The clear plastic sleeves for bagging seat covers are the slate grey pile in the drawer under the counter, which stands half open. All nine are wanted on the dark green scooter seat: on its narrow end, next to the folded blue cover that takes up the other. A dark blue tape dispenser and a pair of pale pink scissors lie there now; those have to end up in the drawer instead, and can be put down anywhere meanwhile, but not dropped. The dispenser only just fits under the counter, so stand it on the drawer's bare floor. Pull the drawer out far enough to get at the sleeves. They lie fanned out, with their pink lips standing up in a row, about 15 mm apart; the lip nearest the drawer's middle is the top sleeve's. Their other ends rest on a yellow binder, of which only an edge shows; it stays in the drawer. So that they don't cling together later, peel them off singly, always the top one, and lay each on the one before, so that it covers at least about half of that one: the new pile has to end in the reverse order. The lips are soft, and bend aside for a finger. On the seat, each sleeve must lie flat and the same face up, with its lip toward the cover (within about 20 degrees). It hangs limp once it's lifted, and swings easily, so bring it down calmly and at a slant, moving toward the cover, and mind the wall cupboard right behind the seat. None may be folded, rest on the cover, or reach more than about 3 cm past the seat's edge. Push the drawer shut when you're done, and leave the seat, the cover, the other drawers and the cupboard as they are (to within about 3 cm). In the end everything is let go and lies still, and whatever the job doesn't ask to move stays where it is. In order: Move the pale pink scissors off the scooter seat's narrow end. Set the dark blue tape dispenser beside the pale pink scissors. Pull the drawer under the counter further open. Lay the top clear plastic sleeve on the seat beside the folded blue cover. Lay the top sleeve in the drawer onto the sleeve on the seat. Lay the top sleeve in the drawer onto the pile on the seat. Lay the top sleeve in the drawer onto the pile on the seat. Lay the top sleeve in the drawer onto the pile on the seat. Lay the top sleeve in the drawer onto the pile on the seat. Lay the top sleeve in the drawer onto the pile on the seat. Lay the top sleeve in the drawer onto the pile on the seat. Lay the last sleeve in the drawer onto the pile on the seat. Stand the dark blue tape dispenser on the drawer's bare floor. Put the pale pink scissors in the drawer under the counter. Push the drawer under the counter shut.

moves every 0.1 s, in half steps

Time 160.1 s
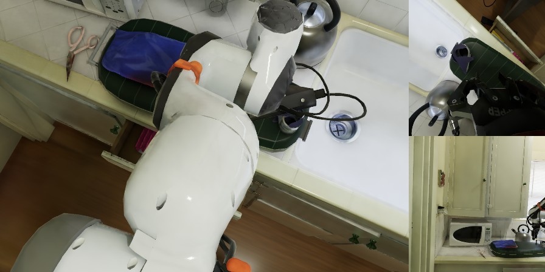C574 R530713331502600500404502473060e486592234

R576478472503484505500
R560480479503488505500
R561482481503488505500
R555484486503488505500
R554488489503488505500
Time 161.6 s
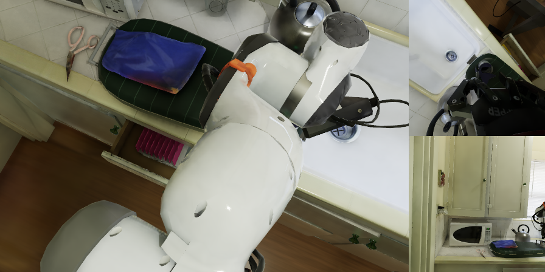C574 R552711323501600498407501463060e490593235

R511492503505496504500
R507492505505496504500
R507492505505496504500
R507492505505496504500
R506492503505496504500
R506492503
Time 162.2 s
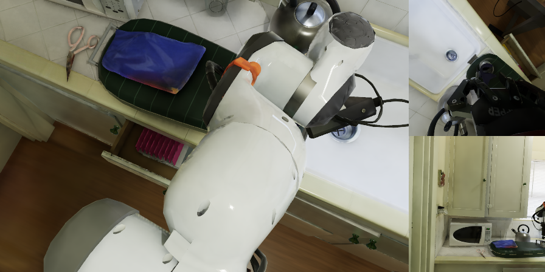C574 R553710323500600499408500462060e491593235

R504494502
R499496503
R497498502
R496500500
R496500500
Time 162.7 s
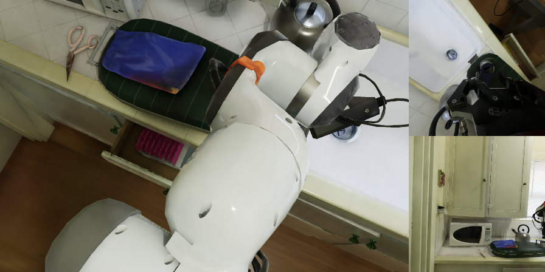C574 R554710324500600500408499461060e491593235

hold
hold
hold
hold
hold
R499520498500500500516
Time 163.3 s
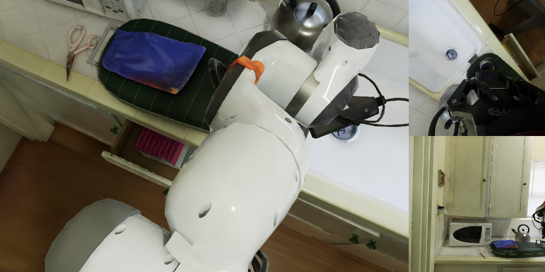C574 R554710324499600500408499461061e491593235

R496540498500500500516
R496556498502498499514
R498564501501498497505
R501560502
R502550503
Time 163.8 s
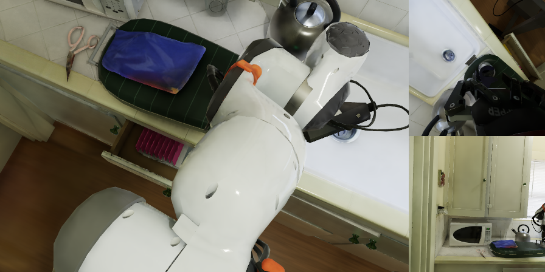C574 R552718323499600498408498461076e492595238

R503540505
R503532505505498497500
R502528503505496497500
R504526502505496497500
R504526502
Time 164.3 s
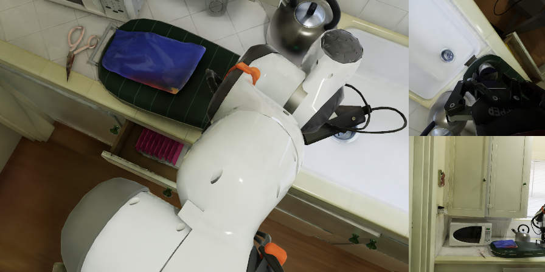C574 R552723323499600498408498460076e493596241

R504524502
R502520503
R502514503
R502510503
R504506502
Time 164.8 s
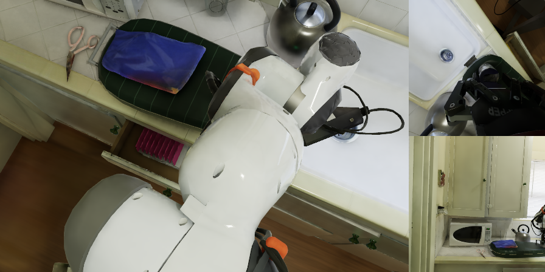C574 R552725323499600498408498460076e493597242

R504506502
R503506501
R500504500
hold
hold
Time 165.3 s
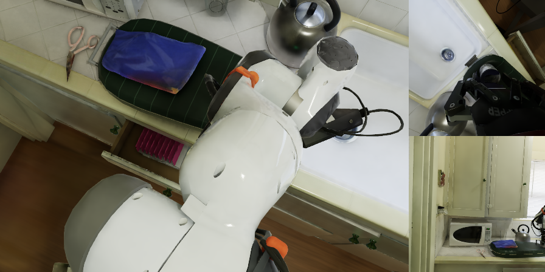C574 R553726323500600500409500459076e493597242

hold
R500498500500500500460
R500498500500500500460
R500498500500500500460
R500498500500500500460
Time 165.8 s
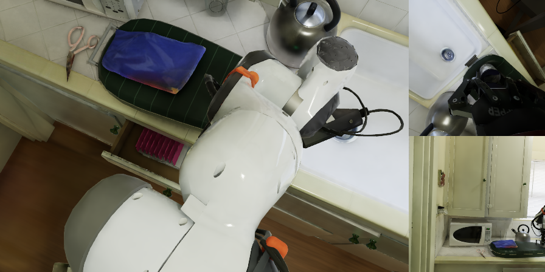C574 R553726323500600500409500459053e493597242

R500498500500500500460
R500498500500500500460
R500498500500500500460
R500498500500500500460
R500498500
R500498500
R500498500
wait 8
R500478500
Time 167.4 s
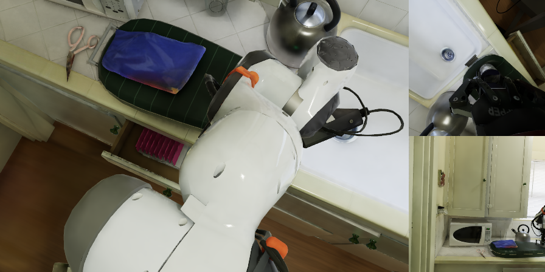C574 R553725323500600500409500459050e493596241

R499462498
R485426502
R472398503
R445412509
R424436512495504499490
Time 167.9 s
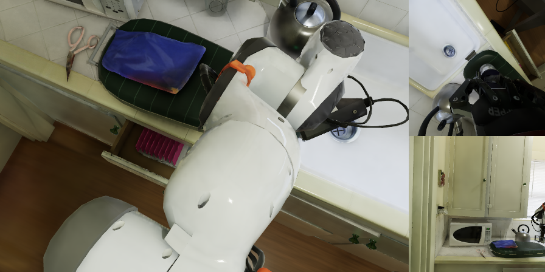C574 R548713326499600503409500458050e490593236

R409466514495506499490
R403490513492508498490
R404504510492508498490
R406506509494508497490
R436504501494506497490
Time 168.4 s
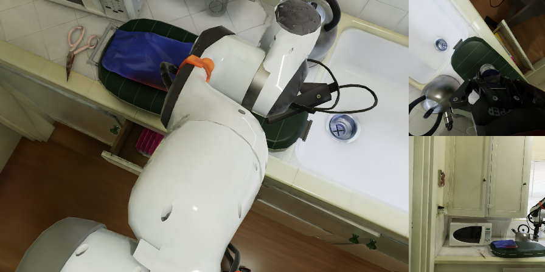C574 R530710332498600502408499460050e486592233

R438502501495506496490
R435502503495506496490
R423502508495508496490
R440502505497506495490
R437502507497506495490
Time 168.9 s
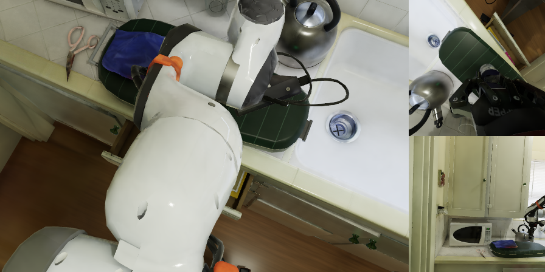C574 R517710335498600501408498461050e483591232

R433502509497506495490
R422502513497508495490
R441502507497506495490
R438504509497506495490
R436504510497506495490
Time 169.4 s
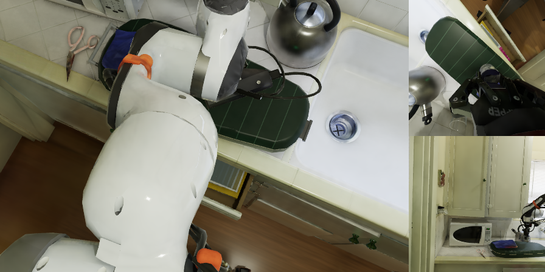C574 R503710338497600501407498463050e481591233

R426504516497508495490
R444502512497506495490
R439502515499506494490
R438504520499506494490
R426504525499508494490
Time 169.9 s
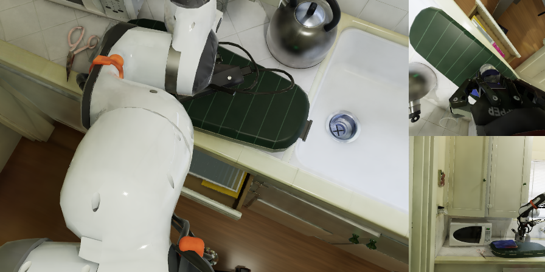C574 R489710340497600501407497464050e479591233

R446504522499506494490
R442506527499506494490
R439508531498506492490
R428510535496508493490
R446512530496506493490
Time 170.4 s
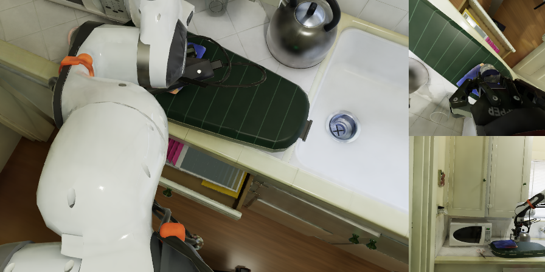C574 R475709344497600502406498466050e476592234

R441514530496506493490
R439514531496506493490
R427514534496508493490
R445512528494506494490
R440514528494506494490
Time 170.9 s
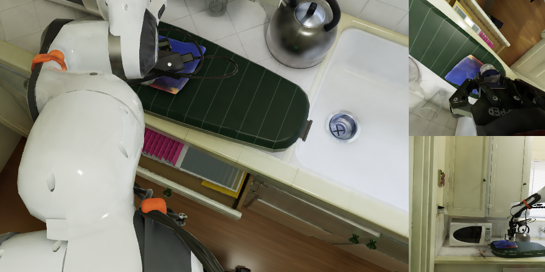C574 R461709348497600502406498467050e473593238

R437514530494506494490
R426512532494508494490
R443512526494506494490
R440514528493506492490
R437514530495508491490
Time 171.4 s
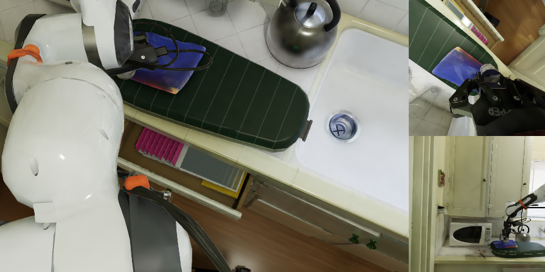C574 R448709351497600502405497468050e470595242

R425514535495508491490
R443514529496506493490
R438516529496506493490
R435516531496508493490
R425516535495508491490
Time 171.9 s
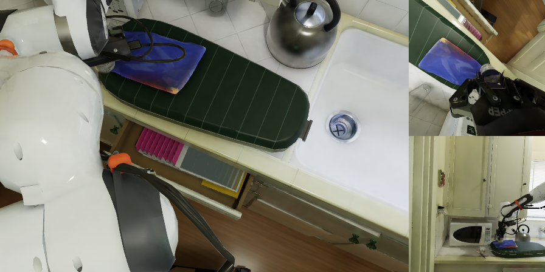C574 R435709355497600502405498470050e467598247

R443516529495506491490
R439518534495506491490
R436522537496508493490
R426522544496508493490
R444522535496508493490
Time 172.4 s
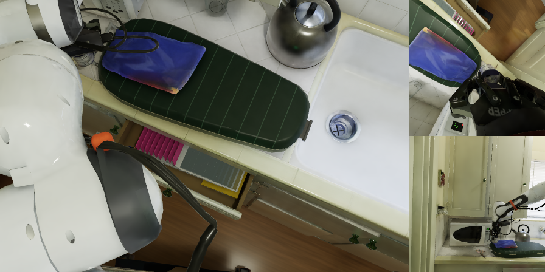C574 R421710360497600502404497471050e462603252

R442526539495508491490
R437530544495508491490
R428532551496506493490
R444530542496506493490
R444534547498506492490
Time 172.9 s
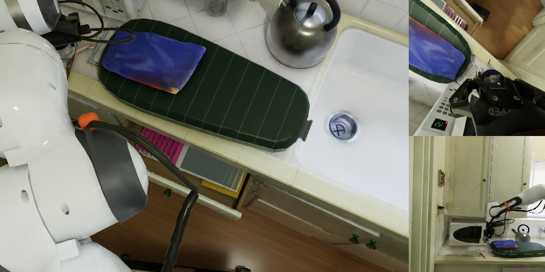C574 R408712365496600501404497473050e457610259

R442536551497508490490
R432538558497508490490
R447534548498506492490
R444544551498506492490
R444550554498508492490
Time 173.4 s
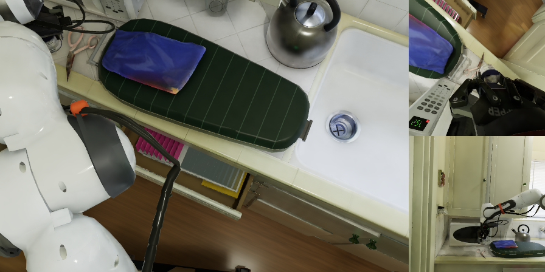C574 R397716372496600501404497474050e451619266

R435554559498508492490
R449548548499508491490
R459566545499508491490
R468582540499508491490
R472590540499506491490
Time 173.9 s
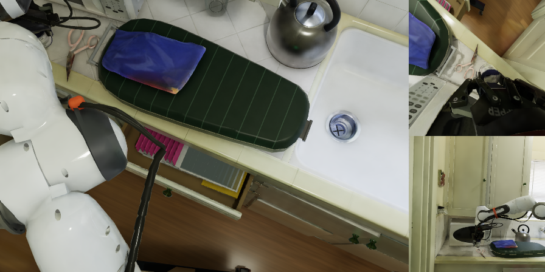C574 R388723378496600500403496475050e446633273

R482578532499506491490
R489574525499506491490
R497566518499506491490
R503560512499506491490
R505554509501506490490
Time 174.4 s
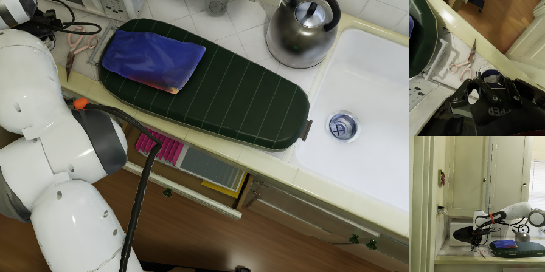C574 R386734381496600499403496476050e443644277

R506548506501504490490
R504542507502504492490
R503540510502504492490
R503538510503504494490
R503540510503504494490
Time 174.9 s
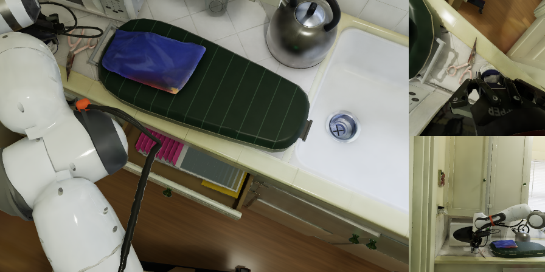C574 R386738381497600498403497476050e443647277

R503540510503504494490
R503536510505504493490
R502530511505504493490
R503524510505504493490
R503522510503504494490
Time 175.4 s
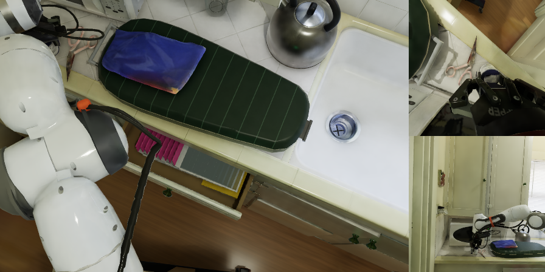C574 R386741381497600498403497476050e443648278

R503520510503504494490
R503520510503504494490
R503520505503504494490
R502516503501504495490
R501508502
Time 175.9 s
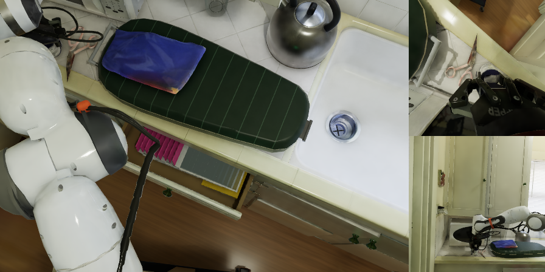C574 R386744382499600500403499477050e442650278

R502500503
R503496501
R504496500
R505498497
R503498494
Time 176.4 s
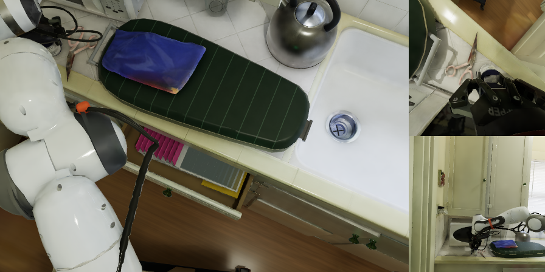C574 R386743383500600501402500478050e442651278

R501500495
R501498495
R500498496
hold
hold
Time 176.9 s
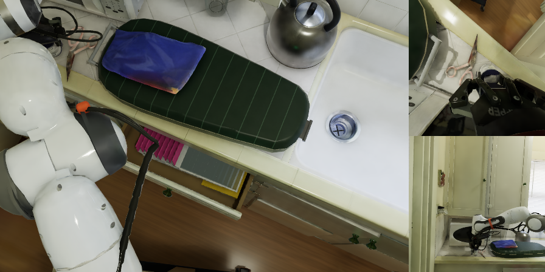C574 R386743382500600500402500478050e442651278

R499496498500498500518
R499496498500498500518
R499478498500498500518
R499460498500498500513
R501420495
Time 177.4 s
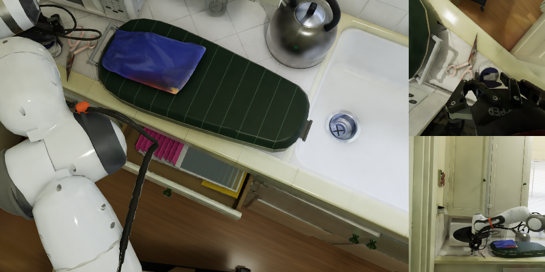C574 R386741383500600500402500478068e442650278

R504386491
R516394465498504501500
R528414437498508501500
R538444415496510500500
R549474397496512500500
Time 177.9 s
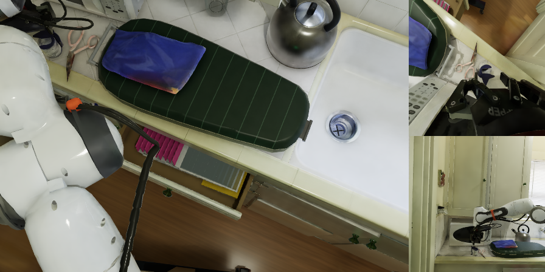C574 R388724378501600501402501481068e444636273

R554492390498514501500
R558502382499516503500
R549504402499512503500
R551502401499512503500
R551500398500514504500
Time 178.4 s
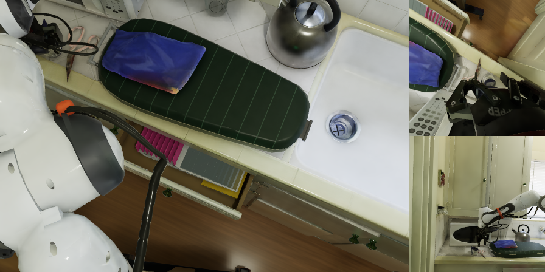C574 R394724364502600499401502488068e448619265

R553500392501516506500
R543498412501512506500
R546498408501512506500
R546498404503514505500
R550500396503516505500
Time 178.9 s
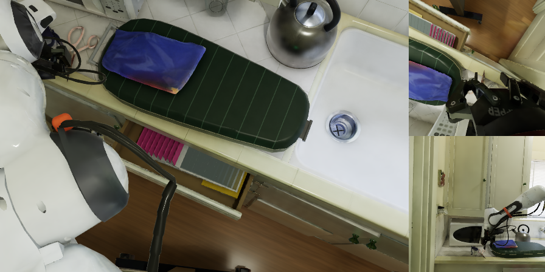C574 R401725351502600499400502495068e453608256

R542498413503512505500
R546500413503512505500
R550502411503514505500
R557508404503516505500
R547506422503512505500
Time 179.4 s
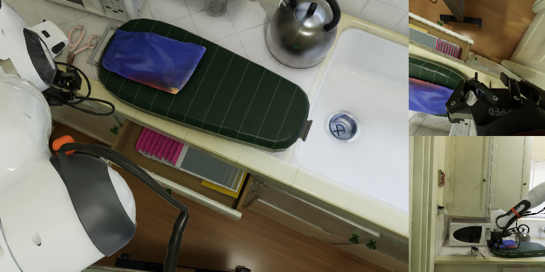C574 R409726337502600499400502502068e457601247

R550510424503514505500
R556514425504516507500
R566522419506516506500
R555516435506514506500
R559520438506514506500
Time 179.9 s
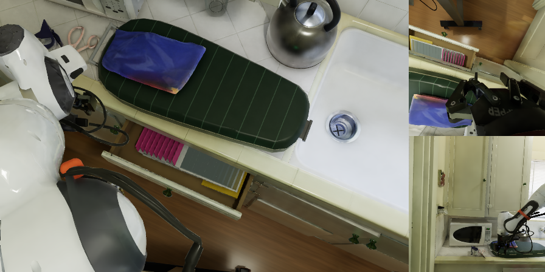C574 R418730327502600499400502509068e461596241

R563524442509514507500
R573532439509516507500
R560526448507514505500
R562528452507514505500
R564530455507514505500
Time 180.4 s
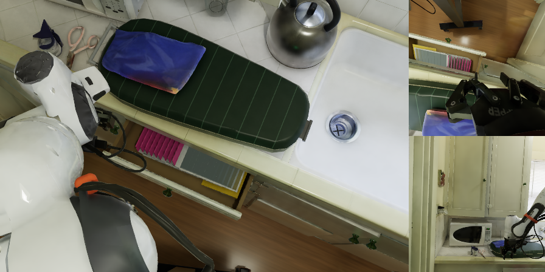C574 R429736320501600502401501517068e464594237

R575538454510514506500
R561528462507512505500
R565530460507512505500
R565532460509512504500
R574538456509514504500
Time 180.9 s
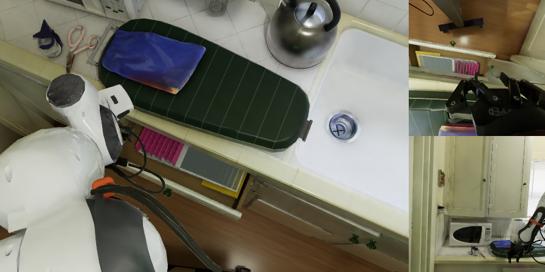C574 R440743314500600504403499524068e466594237

R559528463507512505500
R562532464507512505500
R565536464509512504500
R574544461509512504500
R560538465506508503500
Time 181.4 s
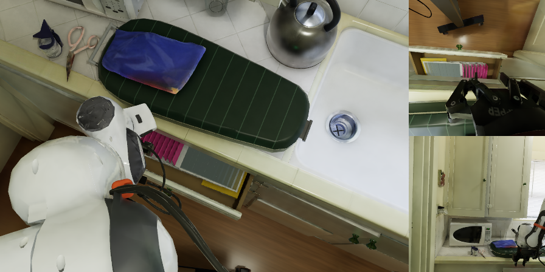C574 R452750309500600507405497532068e468594239

R561544466506510503500
R561550469508512502500
R569560467510512501500
R554550470507508500500
R546562475506504499500
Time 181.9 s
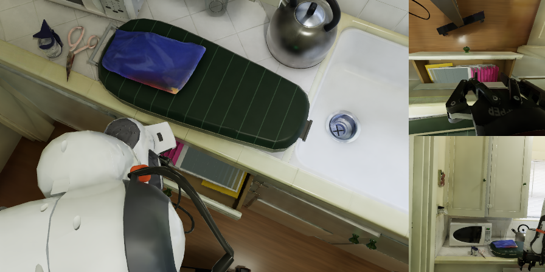C574 R462758304500599510408496539068e469598246

R536574481505502497500
R532582483504500495500
R527572487504498495500
R519568493503498494500
R513560502503498494500
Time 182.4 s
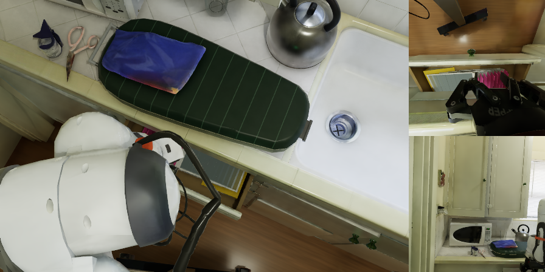C574 R466770301502599510409497540068e466606258

R507554505504498495500
R505546504504498495500
R506540503504498495500
R508532502505498497500
R508526502505498497500
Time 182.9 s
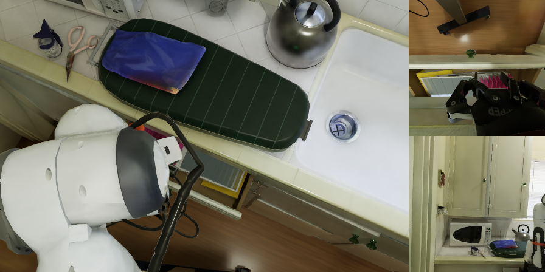C574 R466778302504599510408499539068e463613264

R509524499505500497500
R507522500505500497500
R507522500505500497500
R507516500505500497500
R507510500
